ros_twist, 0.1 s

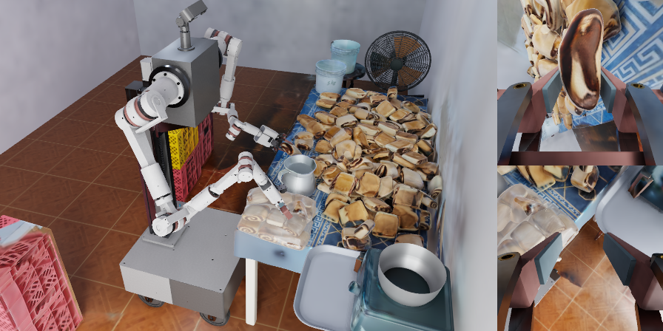R 561 -303 272, 38 32 -87, 64 -77 0, 50. L 412 325 153, 63 51 -58, -46 -35 -82, 39. Base. Head 0 52. Camera 827 -1518 1324, -26 78 -56, 95 32 0

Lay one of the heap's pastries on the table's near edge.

right_twist: {linear: {x: 0.000, y: 0.000, z: 0.000}, angular: {x: 0.00, y: 0.00, z: 0.00}}
right_gripper: {position: 0.051}
left_twist: {linear: {x: 0.020, y: -0.030, z: -0.063}, angular: {x: -0.01, y: -0.08, z: -0.05}}
left_gripper: {position: 0.035}
cmd_vel: {linear: {x: 0.000, y: 0.000}, angular: {z: 0.00}}
head: {pan: 0.00, tilt: 0.00}
